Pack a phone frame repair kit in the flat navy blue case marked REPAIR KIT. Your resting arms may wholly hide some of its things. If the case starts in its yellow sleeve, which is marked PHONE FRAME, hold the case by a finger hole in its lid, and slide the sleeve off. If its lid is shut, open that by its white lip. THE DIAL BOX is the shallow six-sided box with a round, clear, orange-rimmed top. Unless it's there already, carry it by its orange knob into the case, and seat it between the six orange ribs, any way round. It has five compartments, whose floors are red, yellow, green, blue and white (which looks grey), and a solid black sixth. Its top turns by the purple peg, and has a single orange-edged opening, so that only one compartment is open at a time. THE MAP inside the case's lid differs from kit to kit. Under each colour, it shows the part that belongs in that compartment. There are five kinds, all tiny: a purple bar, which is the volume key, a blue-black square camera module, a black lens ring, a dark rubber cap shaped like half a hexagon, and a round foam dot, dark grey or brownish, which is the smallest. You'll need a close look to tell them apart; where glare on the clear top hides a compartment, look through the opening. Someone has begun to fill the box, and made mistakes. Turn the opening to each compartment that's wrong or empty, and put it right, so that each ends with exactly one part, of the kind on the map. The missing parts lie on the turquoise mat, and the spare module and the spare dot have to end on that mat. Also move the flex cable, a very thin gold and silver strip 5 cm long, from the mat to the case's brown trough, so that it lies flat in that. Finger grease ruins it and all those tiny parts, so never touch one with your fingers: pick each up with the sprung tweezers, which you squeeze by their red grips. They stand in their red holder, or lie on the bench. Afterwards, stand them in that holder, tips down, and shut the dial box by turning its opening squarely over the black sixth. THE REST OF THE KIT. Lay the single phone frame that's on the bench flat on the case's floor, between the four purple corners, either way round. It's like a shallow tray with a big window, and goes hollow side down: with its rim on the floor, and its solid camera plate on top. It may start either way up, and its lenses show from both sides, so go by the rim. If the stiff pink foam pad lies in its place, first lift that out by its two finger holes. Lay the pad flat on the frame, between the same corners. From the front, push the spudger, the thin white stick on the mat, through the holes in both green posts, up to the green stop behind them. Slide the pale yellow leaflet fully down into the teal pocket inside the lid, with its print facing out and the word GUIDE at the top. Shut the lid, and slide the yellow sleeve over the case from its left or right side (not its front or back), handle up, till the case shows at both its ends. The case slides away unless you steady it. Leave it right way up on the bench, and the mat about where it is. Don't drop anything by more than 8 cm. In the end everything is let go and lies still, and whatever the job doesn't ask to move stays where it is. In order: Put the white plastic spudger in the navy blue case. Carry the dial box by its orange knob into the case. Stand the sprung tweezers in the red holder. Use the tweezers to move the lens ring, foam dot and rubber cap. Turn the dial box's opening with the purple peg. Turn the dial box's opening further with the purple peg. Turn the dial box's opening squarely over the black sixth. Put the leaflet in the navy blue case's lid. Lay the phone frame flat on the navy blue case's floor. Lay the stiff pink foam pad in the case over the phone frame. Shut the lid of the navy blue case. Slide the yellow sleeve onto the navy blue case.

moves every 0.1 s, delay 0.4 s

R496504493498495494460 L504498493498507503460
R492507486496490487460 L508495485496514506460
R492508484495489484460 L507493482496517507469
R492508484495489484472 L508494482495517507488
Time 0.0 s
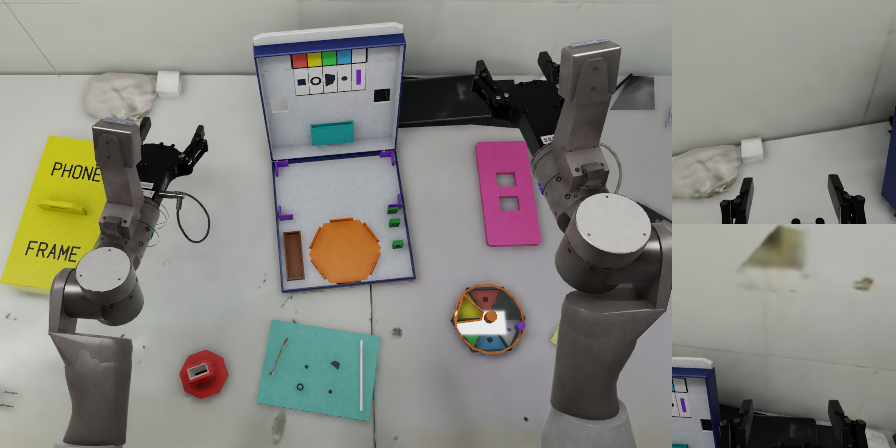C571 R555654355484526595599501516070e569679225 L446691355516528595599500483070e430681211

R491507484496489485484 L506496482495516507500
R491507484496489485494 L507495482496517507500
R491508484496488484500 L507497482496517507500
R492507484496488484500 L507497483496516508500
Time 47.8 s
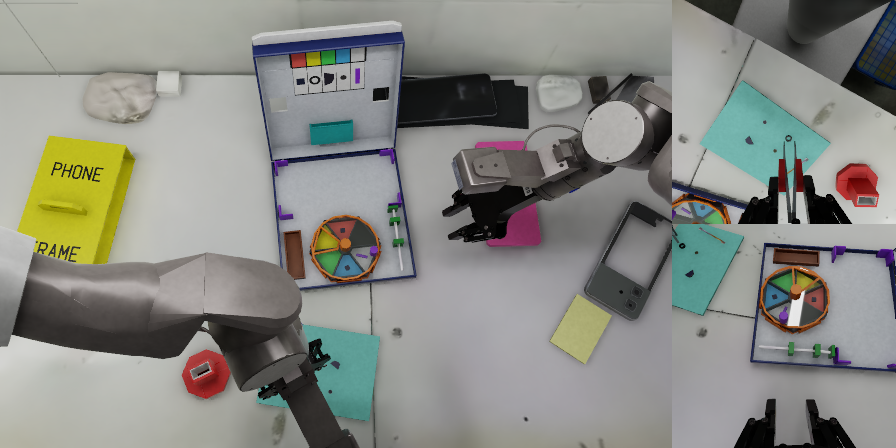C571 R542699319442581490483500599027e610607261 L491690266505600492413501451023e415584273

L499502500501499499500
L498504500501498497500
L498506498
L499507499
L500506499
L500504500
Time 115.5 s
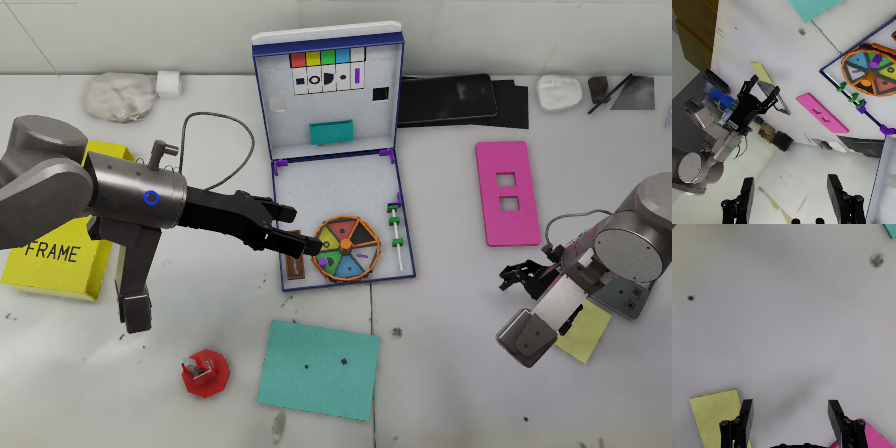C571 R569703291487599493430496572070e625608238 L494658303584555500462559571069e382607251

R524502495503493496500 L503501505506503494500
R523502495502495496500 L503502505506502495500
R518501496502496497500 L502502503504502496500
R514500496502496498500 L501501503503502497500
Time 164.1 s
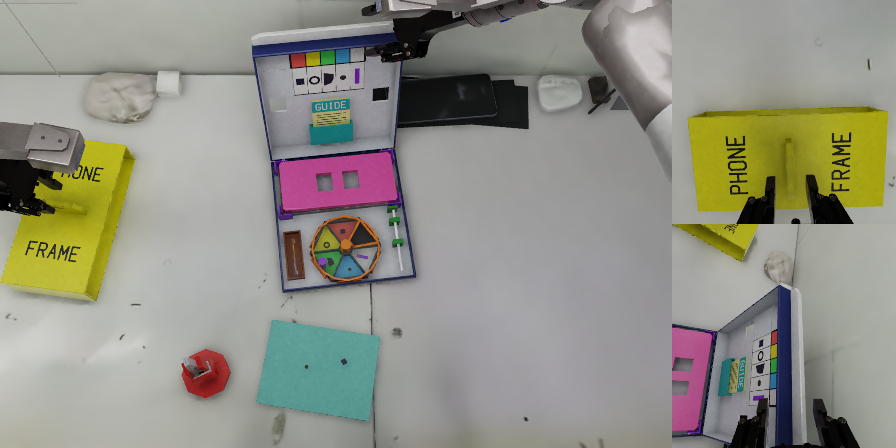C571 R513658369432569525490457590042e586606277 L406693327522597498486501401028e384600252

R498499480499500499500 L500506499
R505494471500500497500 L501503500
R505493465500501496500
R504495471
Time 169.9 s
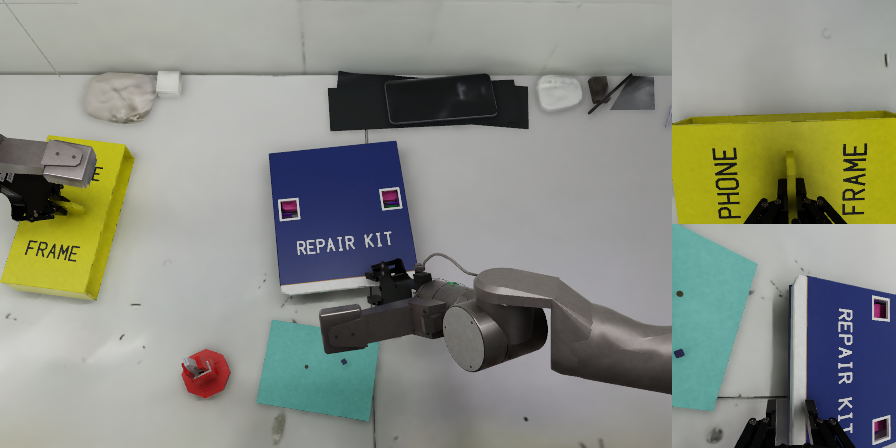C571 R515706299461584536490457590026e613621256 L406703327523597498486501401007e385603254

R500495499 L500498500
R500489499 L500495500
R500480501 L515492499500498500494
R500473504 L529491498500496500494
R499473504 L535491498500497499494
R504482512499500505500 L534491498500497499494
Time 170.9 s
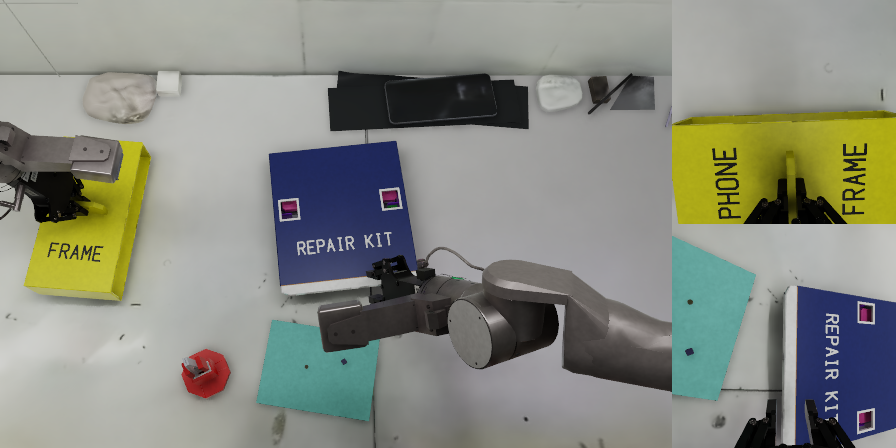C571 R515698297459585533489459591026e615617254 L416700326523597498492500400007e385601254

R513496522494500509500 L535496498500497500494
R512498520494500509500 L535499497500497500494
R512500520493499509500 L537502497500497500494e506507509
R512500518493499508500 L535504495500497500494e506509509
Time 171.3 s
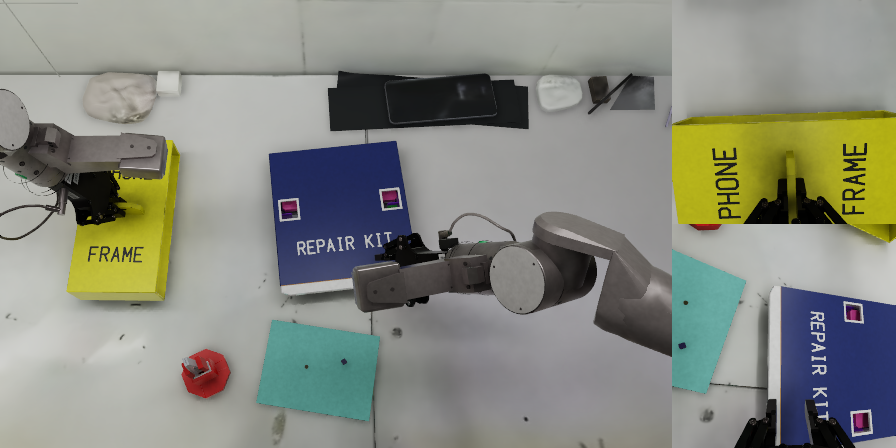C571 R518696303447582522490468594026e619616250 L430698325523597500499500400007e386600255

R513502522494499508500 L536506496500497499494
R514504525493499509500 L536507495500497499494
R516506526493499509500e490515511 L534507495500497500494
R516510527492499510500e483521515 L529507497
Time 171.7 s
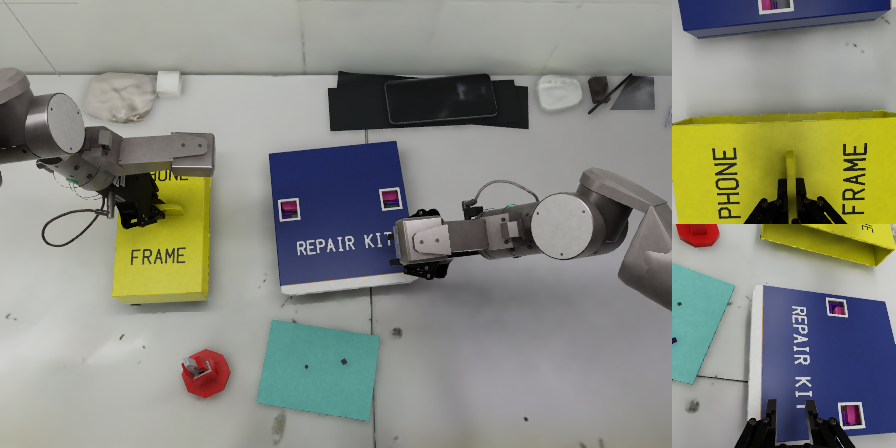C571 R522696309436576513492477597026e619616249 L442698324522597501505500400007e388600258

R516514527490499512500 L525507499
R511511519494499507500 L514505500
R508513516495500506500 L505501500
R505511515494498509500
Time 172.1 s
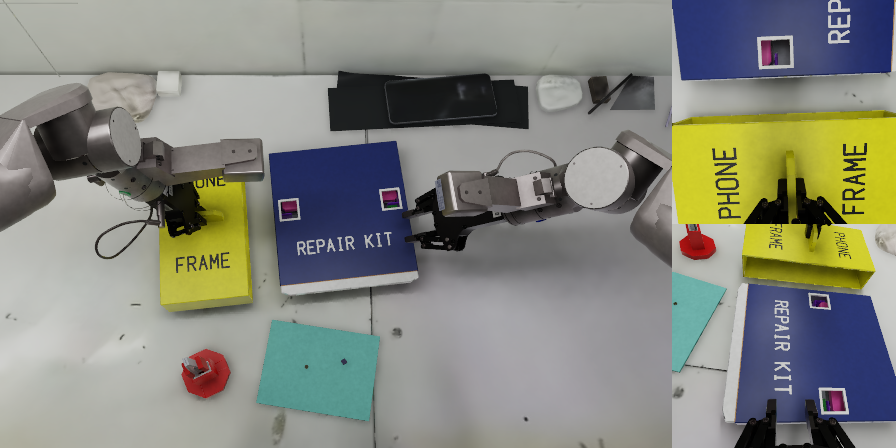C571 R528697318425566501491487599026e615621254 L457701322523597503510501401007e393603263

R507515515494499507500
R501514510497501503500
R497513505
R496509502
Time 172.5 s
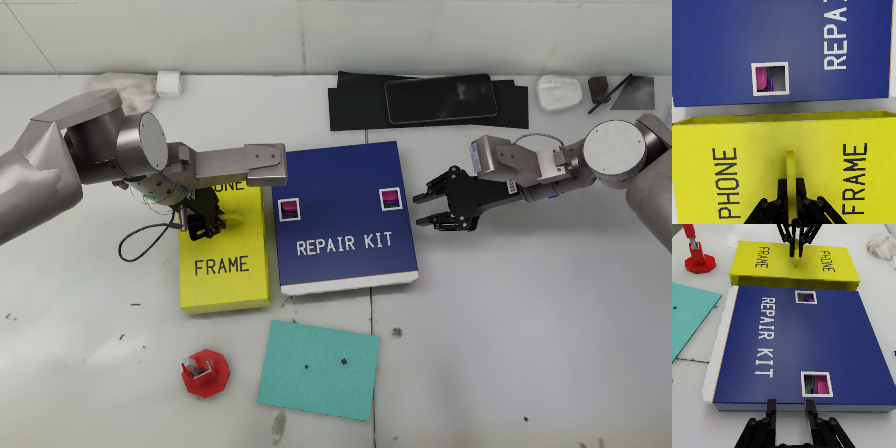C571 R532701325416554492489497599026e606629261 L462702322523597503510500401007e395605265

R497507502
R498506502
R498506502
R498506501
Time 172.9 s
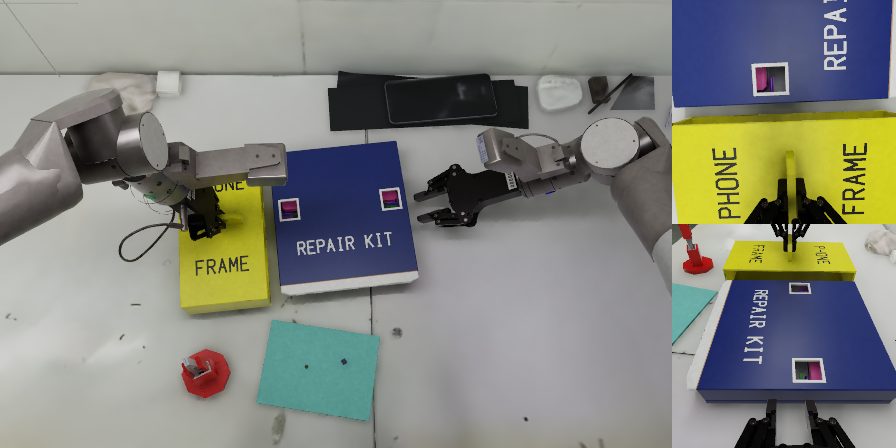C571 R533707328414550490489501599026e598635265 L462702322523597503510500401007e395605265

R497505501e493499505
R498502501e495497504
R501501502
R501498503
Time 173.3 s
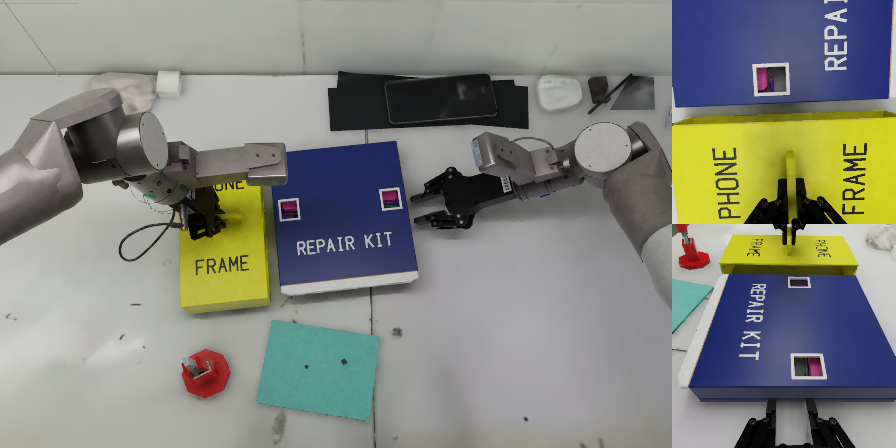C571 R532709328414550490489500599026e596637266 L463702322523597503510500401007e395605265

R500498503
R500498502
R500498502
hold
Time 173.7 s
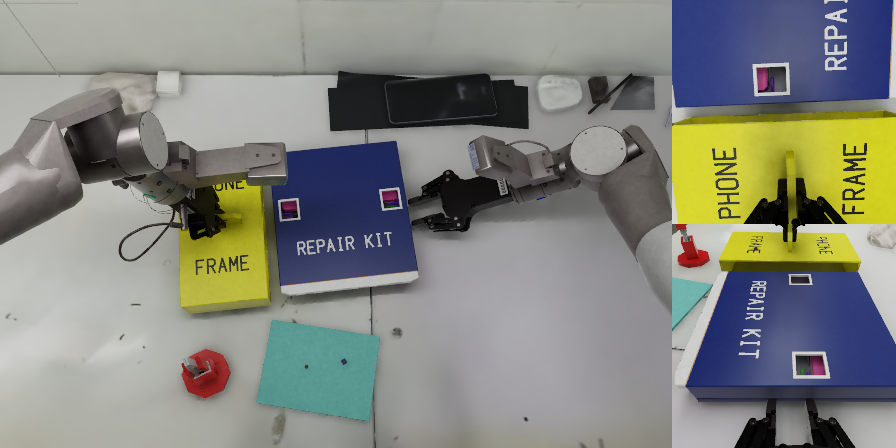C571 R531711328414550490489501599026e595636267 L463702322523597503510501401007e395605265

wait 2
R498500501 L505501501
R496500501 L511501502500499500494
R497500500 L512501500
R498500499 L509501499
L508501500
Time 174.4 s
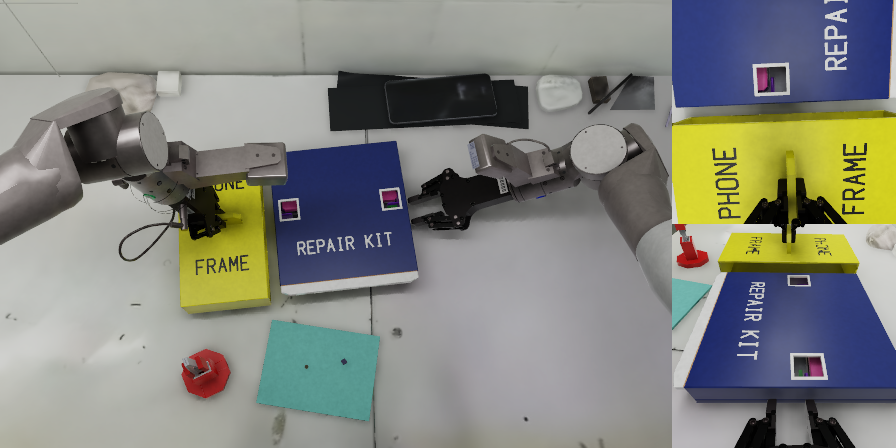C571 R531711329414550491489500599026e595636267 L463702322523597503510501401007e396605266

L508501500
L509500499
L510499499
L513499500
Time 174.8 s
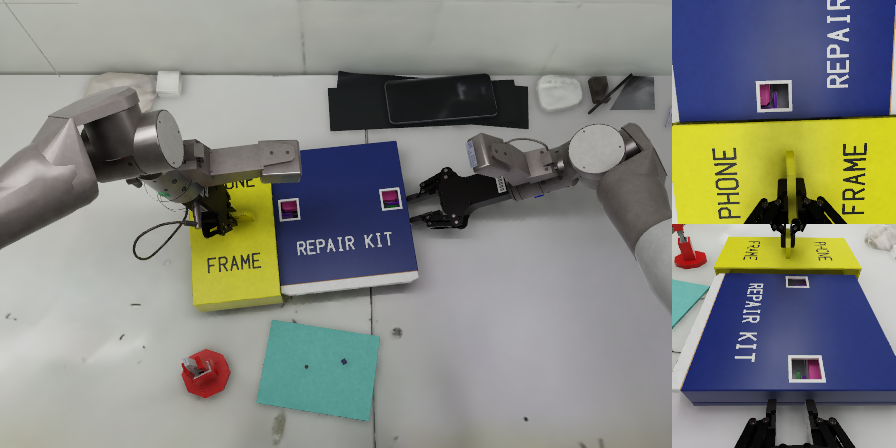C571 R531711329414550491489500599026e594636267 L467702323523597503511501401007e398605268

L516498500
L522498501
Re499495503 L526499502
Re499494503 L530499503
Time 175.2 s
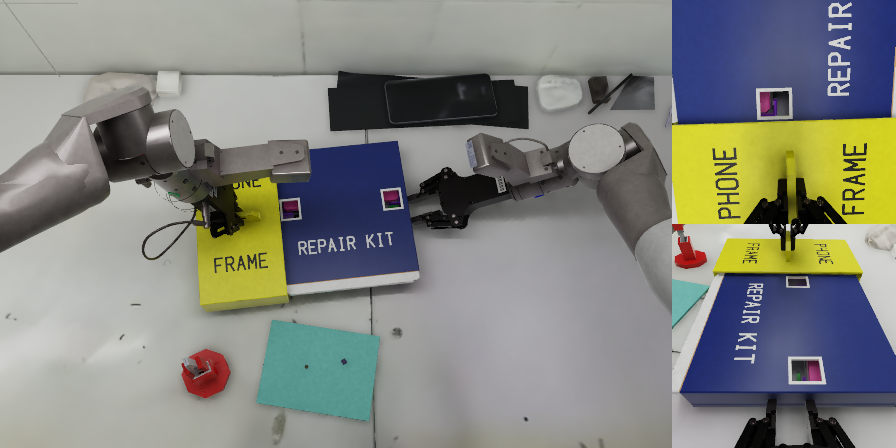C571 R531711329414550491489500599026e594636267 L469702323522598503512501401007e400606269

L532499503
L533499503
L533500504
L531500504
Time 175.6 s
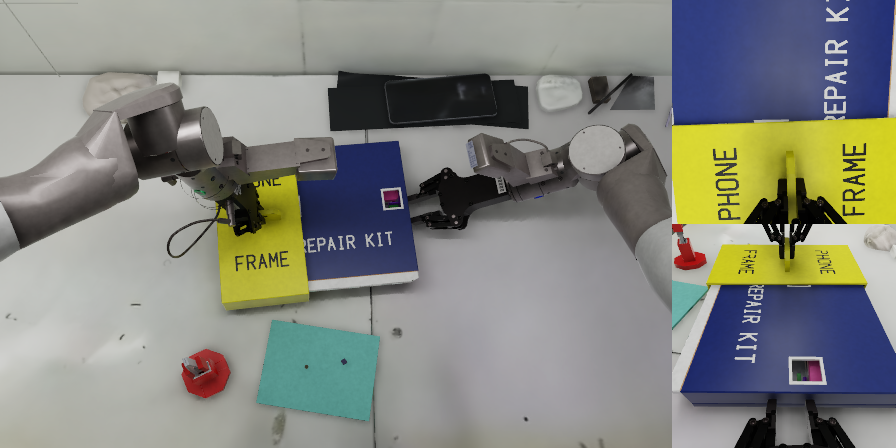C571 R531711329414550491489500599026e594636267 L478702323522597503512501401007e405607272

L528500503
L520500502
L517499501
L515499502
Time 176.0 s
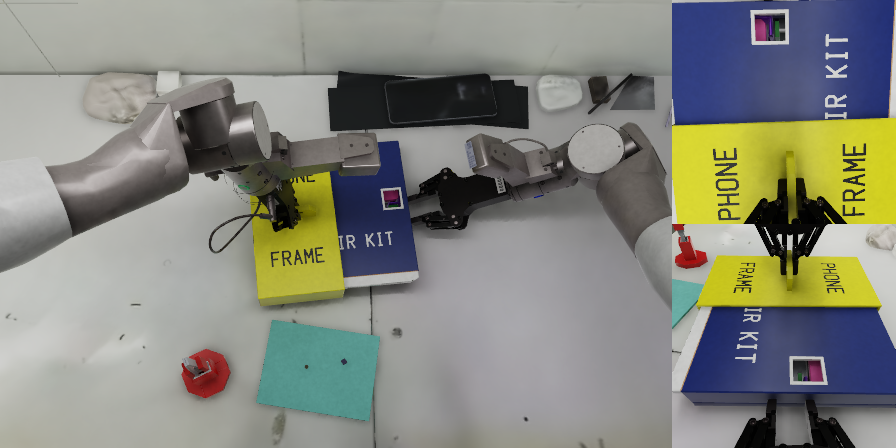C571 R531711329414550490489500599026e594635268 L489702324522597503511501401007e413608277

L514500501
L512500501
L510499501
L508499500
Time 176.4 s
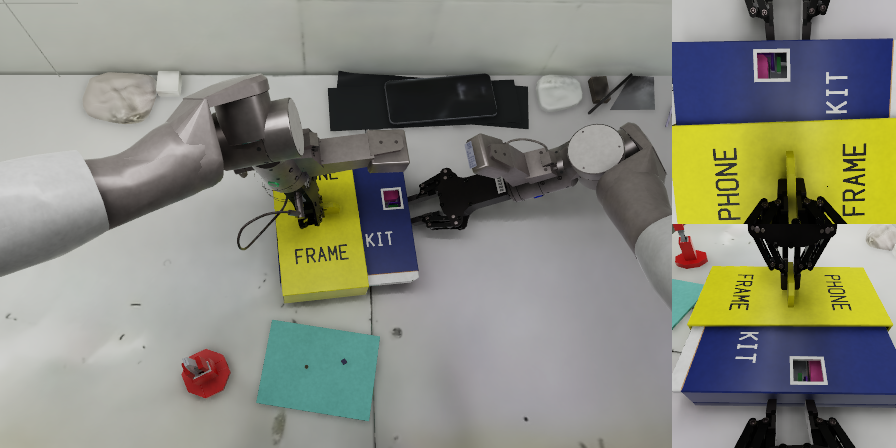C571 R531711329414550490489500599026e594635268 L497702325522597503511501401007e420610279

Re499495503 L508500500
Re498494503 L510500500
L510501500
L507501500500501499522
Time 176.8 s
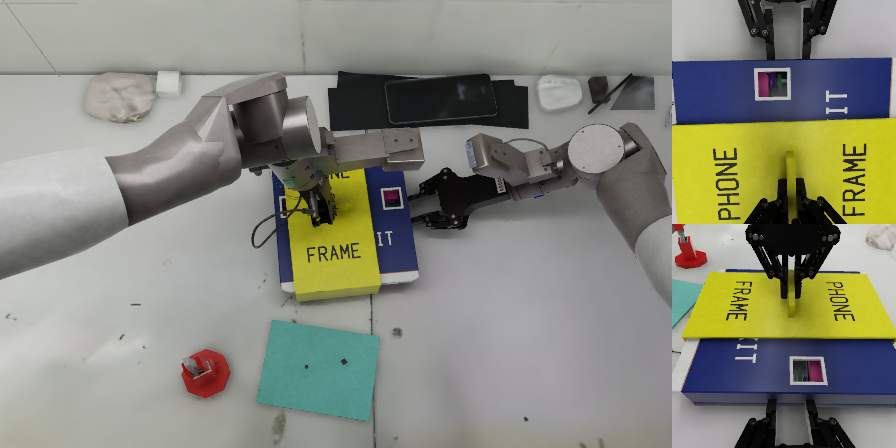C571 R531711329414550491489500599026e594635268 L502702326522597503511501401007e424611281

L504501499500501499522
L502501498500500499516
hold
L500501498e502496501
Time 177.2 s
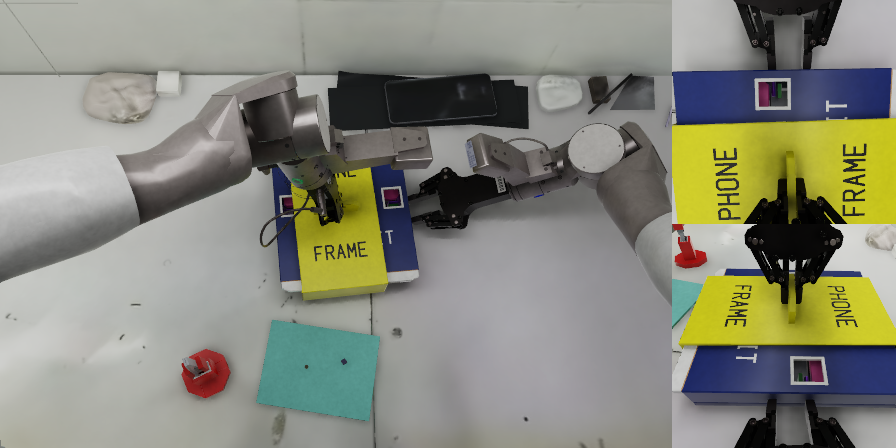C571 R531711329414551491489500599026e594634269 L504702326522597503512501401007e426611281

Le502496501
hold
hold
hold
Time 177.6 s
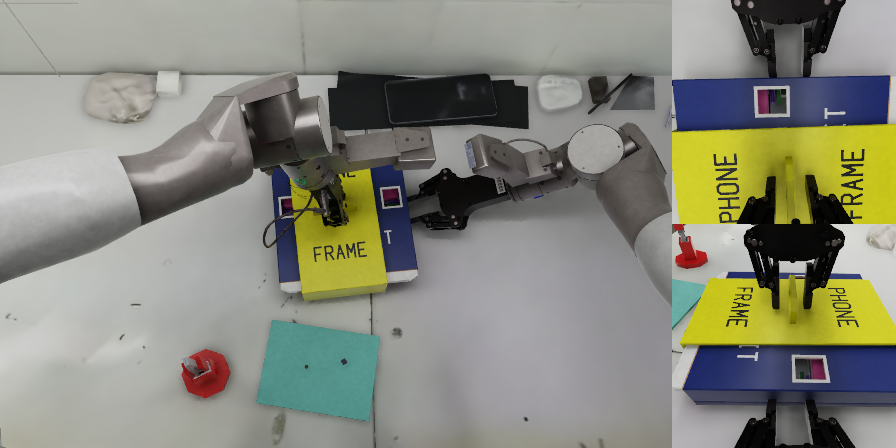C571 R531711328414550490489500599026e593634269 L505702326523597504511501401027e426611281

hold
hold
hold
hold
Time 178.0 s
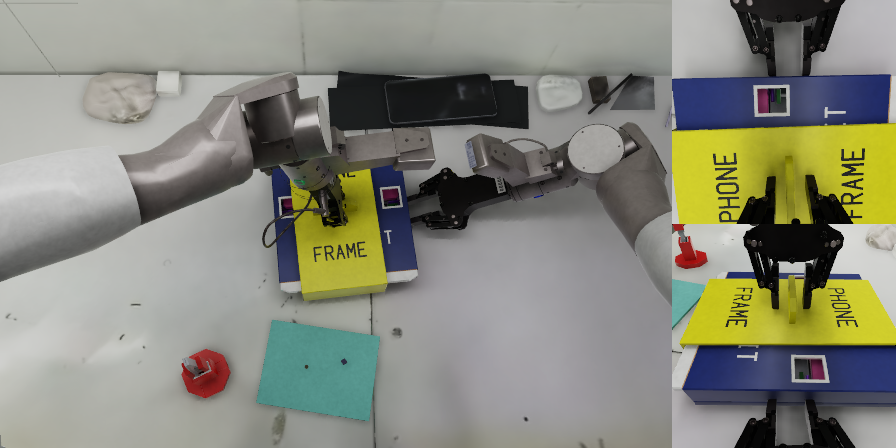C571 R531711329414550491489500599026e593633269 L505702326523597504511501401027e426610281

R512492500501500500525 L500495501
R524484500501500500525 L500490500
R525475502500501500515 L500479500
R516468502 L499472500
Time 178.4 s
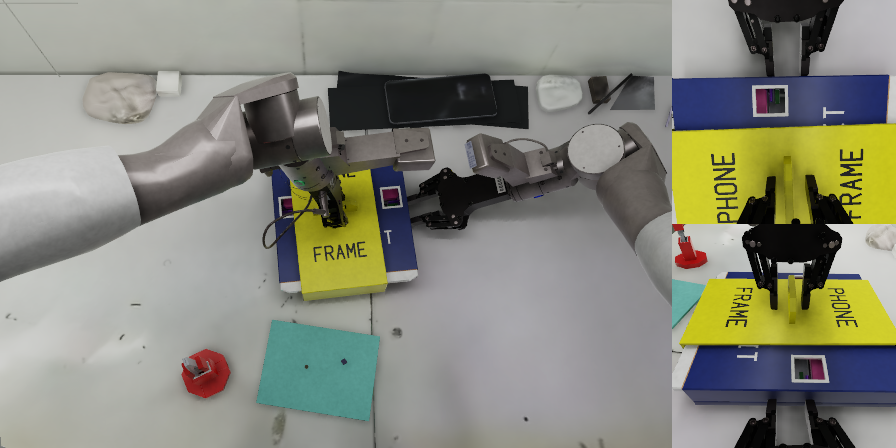C571 R531711329414550491489500599026e594633269 L505702326523597503511501401027e426610281

R511464501 L492467502500500500522
R511464501 L485466501500500500522
R508479500 L485473502501500501513
R504493500 L490483501
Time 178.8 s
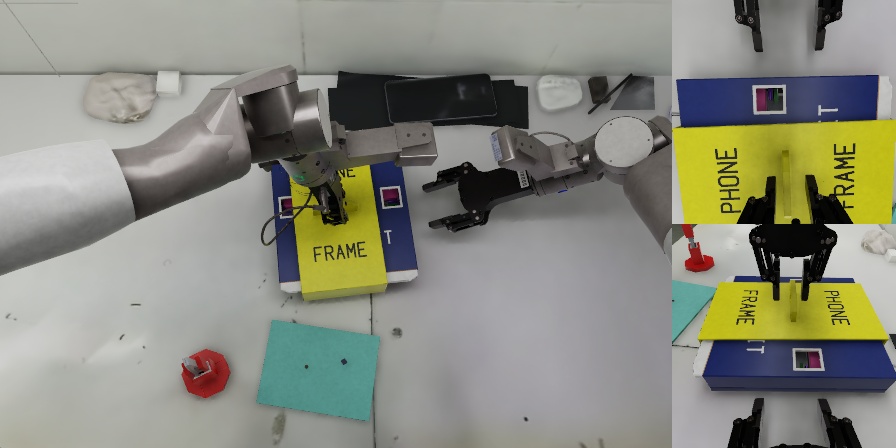C571 R537703328414550491489500599050e599629267 L505697326523597503511500401027e425607281

R502501499 L493490500
R502501499 L494492501e498486497
R502501499 L494493500e499486497
L494493502
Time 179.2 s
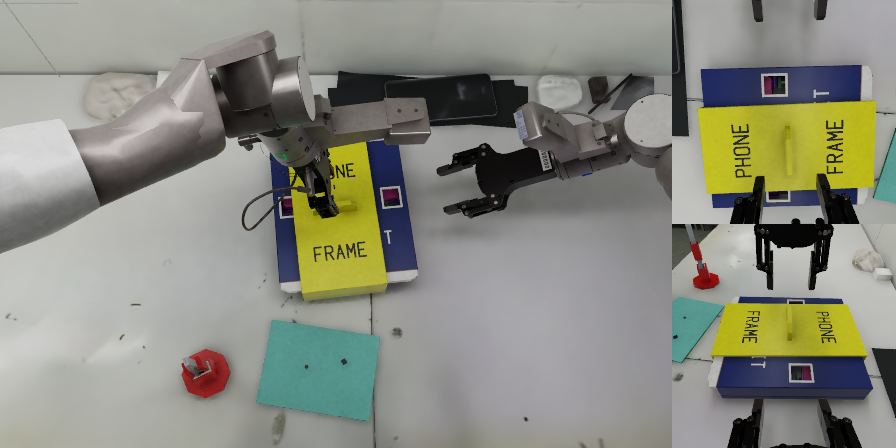C571 R540692329414550491490499599050e605622265 L501685326523597503511501401049e421600279

L496493501
L496493500
Re498495503 L497495500
Re497495503 L498498500
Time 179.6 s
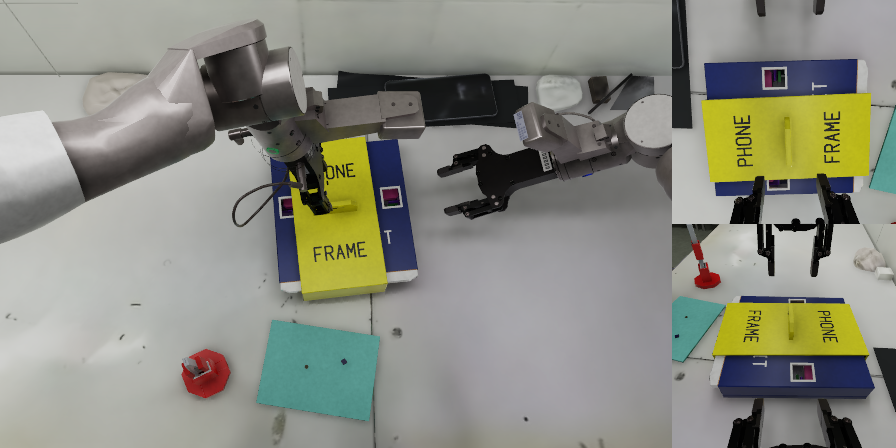C571 R540693329414550491489500599050e605622264 L499682326523597503511501401049e420595278

hold
R498499501
hold
hold
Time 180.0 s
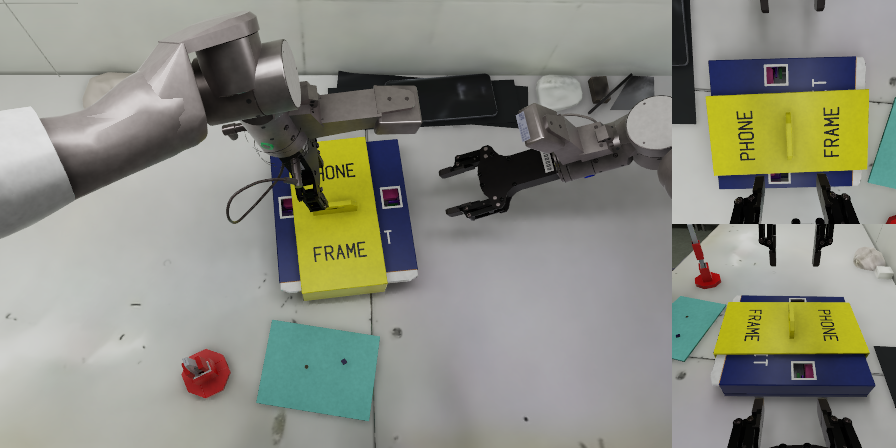C571 R541693328414550491490500599050e605622265 L498679326523597503511501401049e419594277

hold
hold
hold
hold
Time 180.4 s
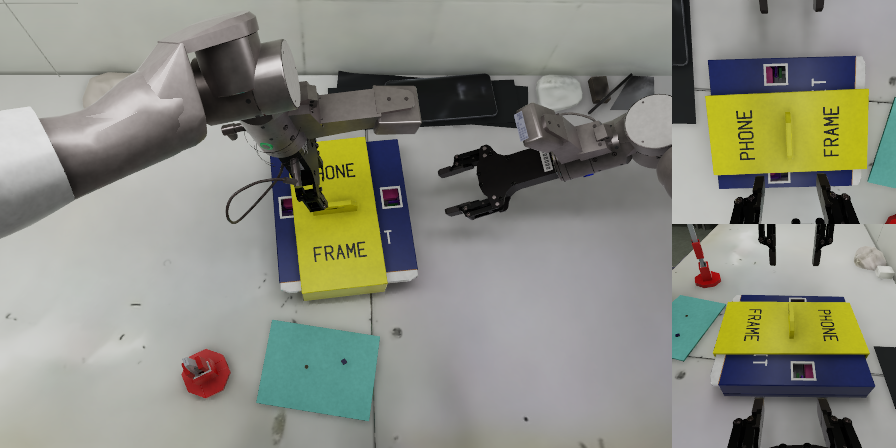C571 R540693329414550491489500599050e604621265 L498679326523597503511501401049e419594277

hold
hold
hold
hold
